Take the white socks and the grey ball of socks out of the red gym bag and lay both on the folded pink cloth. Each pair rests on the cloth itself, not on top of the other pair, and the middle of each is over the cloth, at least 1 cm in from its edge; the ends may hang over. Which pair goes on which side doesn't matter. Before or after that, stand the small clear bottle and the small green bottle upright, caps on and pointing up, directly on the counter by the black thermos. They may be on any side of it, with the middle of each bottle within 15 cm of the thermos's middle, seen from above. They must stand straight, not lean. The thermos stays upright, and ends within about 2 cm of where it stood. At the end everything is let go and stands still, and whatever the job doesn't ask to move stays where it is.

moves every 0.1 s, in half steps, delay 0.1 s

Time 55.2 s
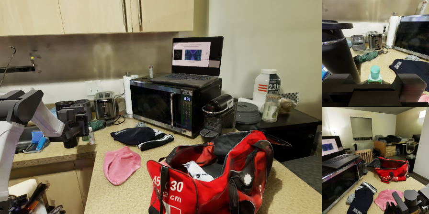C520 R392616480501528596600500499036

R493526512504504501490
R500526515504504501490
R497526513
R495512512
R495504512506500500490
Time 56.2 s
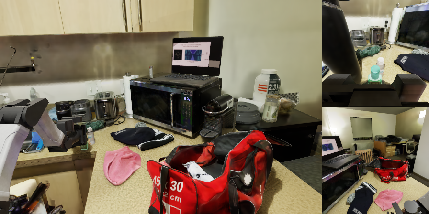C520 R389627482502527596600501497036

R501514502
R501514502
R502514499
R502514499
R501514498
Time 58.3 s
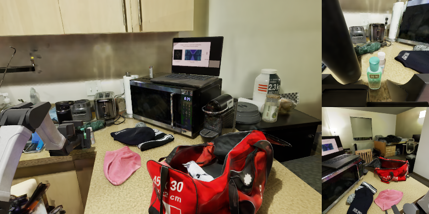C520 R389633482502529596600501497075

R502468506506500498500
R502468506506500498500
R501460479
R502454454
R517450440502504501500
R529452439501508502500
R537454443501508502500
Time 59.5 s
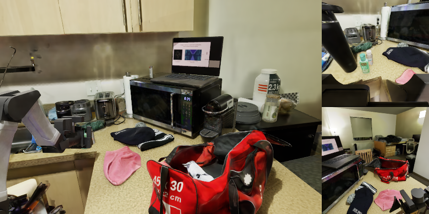C520 R402620462511535593599503487074

R559476464493512506500
R571474456491516506500
R556474471495512505500
R553472472495510505500
R555476465491510506500
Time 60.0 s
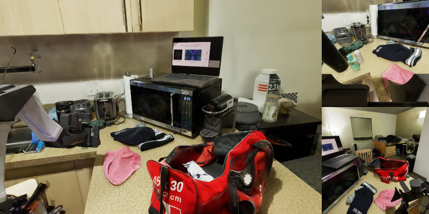C520 R414616454520542588597504476074

R568472459491512506500
R554472471497510505500
R551472472497510505500
R553476467493510506500
R567470464491512506500
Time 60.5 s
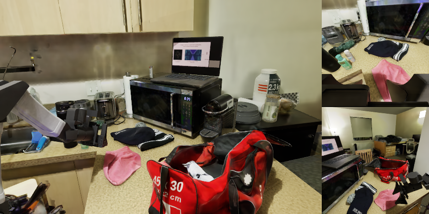C520 R425614446526550583595505468074

R558464478497510505500
R559452489501510502500
R561446488501510502500
R575442480499512502500
R563446490502510499500
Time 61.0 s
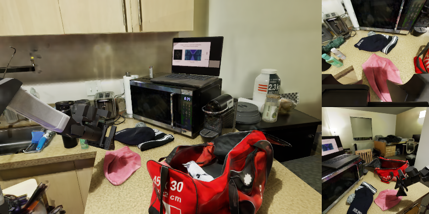C520 R436612437531560574590506457074

R563446490502508499500
R564450483498508501500
R578448475496512499500
R567448487501508496500
R565448487499508496500
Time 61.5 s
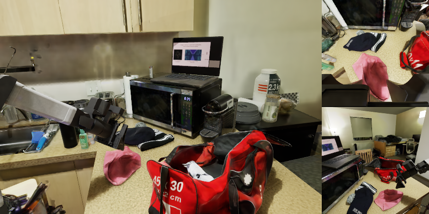C520 R451607430537566565584507446074

R567450478495510497500
R580448473493512498500
R570454484497510495500
R570462482495510495500
R572474475489512499500
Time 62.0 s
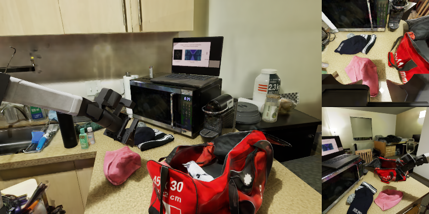C520 R461599424541570558579505439074

R584476466485516500500
R574486476487514499500
R574490474485514500500
R577490470484516500500
R589486462482520501500
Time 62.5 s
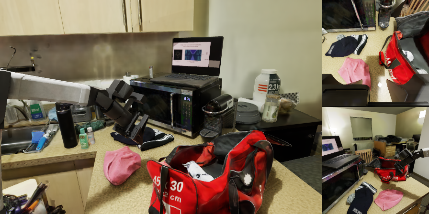C520 R472594417544576548572502431074

R577488470485516498500
R579490469487516497500
R577496463485518500500
R590496456484522502500
R575500462485518500500
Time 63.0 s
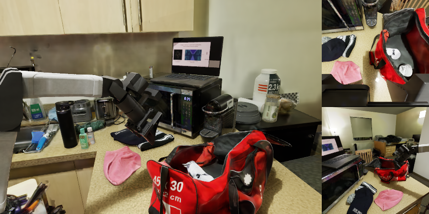C520 R485590410547581535563498422074

R577502461489518499500
R576506457490520503500
R586508450492522502500
R572512458494520502500
R567520458495518503500
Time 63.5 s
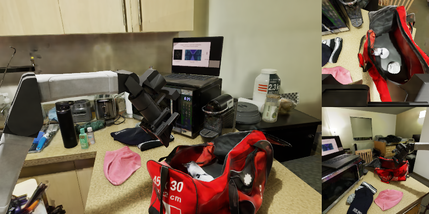C520 R500587399550584523550493414074

R567526456498518507500
R577530447500522506500
R563532455500518506500
R551542460496510509500
R541548467495502512500
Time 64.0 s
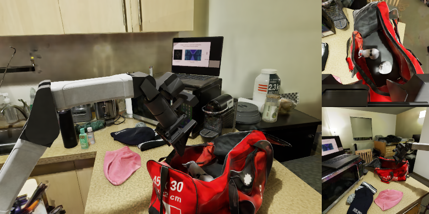C520 R510589390550585516541493409074

R538552471495498512500
R535552468495496512500
R527540478496496509500
R524536488498492507500
R521534492498490507500
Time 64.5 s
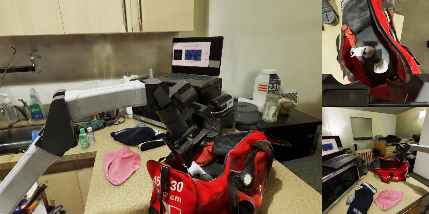C520 R515595384544589512539492408074

R516538492498490507500
R518540489498492507500
R515540488496492507500
R515542488496492509500
R516540490496492507500
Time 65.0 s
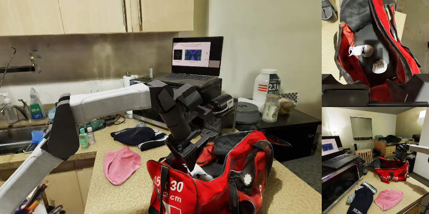C520 R516598382541591511542492410074

R516536492498492507500
R513530495499494504500
R514526496
R512524499
R512526499
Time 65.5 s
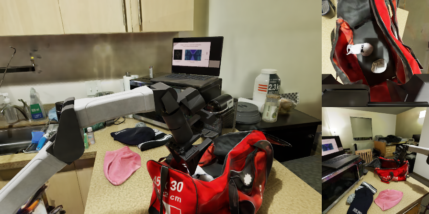C520 R516599381539591511544492410074

R512524499
R512526499
R510522499
R508514500
R505502503
R505496503
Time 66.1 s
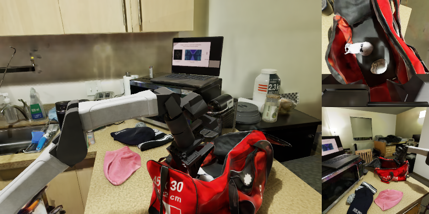C520 R517603380537592511545493411074

R502496501
hold
hold
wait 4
R510524497496506499500
R521544494491514496500
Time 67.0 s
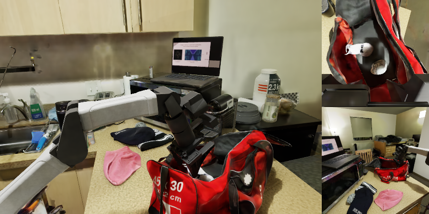C520 R519602381539591512545492411074

R527570491484524496500
R523590484479532499500
R512582482480530501500
R501572487477534500500
R497558495476538496500
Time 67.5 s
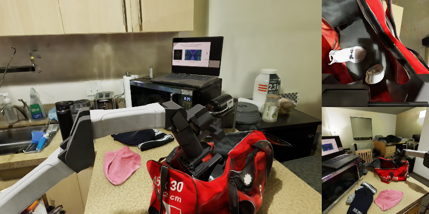C520 R526614379544590501534484407074

R488556501473542493500
R482558503472544489500
R487556499479534491500
R490554492484524494500
R495552487489516499500
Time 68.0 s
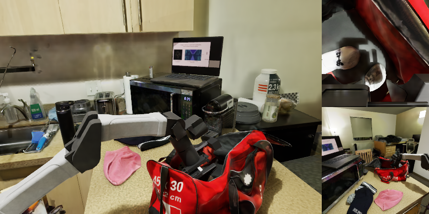C520 R526625380547586480513470405074

R491548488492510502500
R491538490494508502500
R490532492494506502500
R490530494495506503500
R488532495495504503500
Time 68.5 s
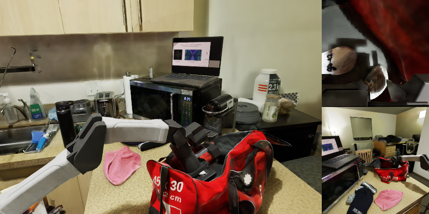C520 R527631379547585477511469406074

R491532496497504503500
R491528496
R490526494497504503500
R486526493495504503500
R486524493495504505500
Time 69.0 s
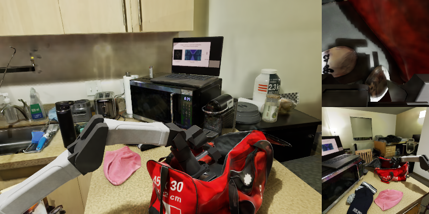C520 R527633379548585477510468406074

R486522493495504505500
R486520495497504505500
R487518497497504505500
R485518498497504505500
R487516497
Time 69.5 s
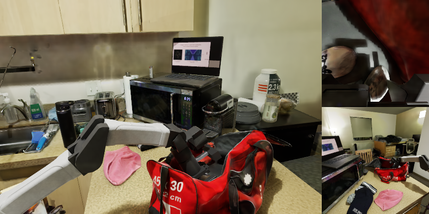C520 R527634379548584475509467406074

R487514497
R489514499
R490510501
R494508502
R496506501
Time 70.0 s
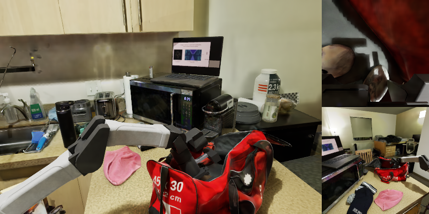C520 R526635378546585473508466406074

R498504501
hold
hold
hold
hold
R501500502502498499460
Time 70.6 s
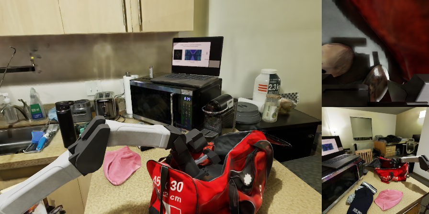C520 R526636378545585473508466406074

R501498502500498500460
R499500504502498499460
R499498504502498499460
R499498502502498501460
R499498502502498501460
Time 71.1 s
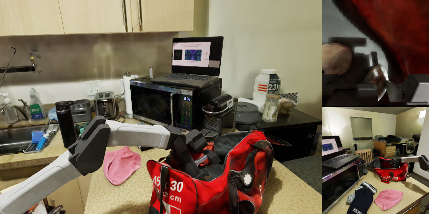C520 R526636377546585472508465406061

R508474516507500494490
R516452531513500488490
R529418546520500480490
R539386560526500473490
R540350564526492466490
R532368550519490470460
R529340540516486467460
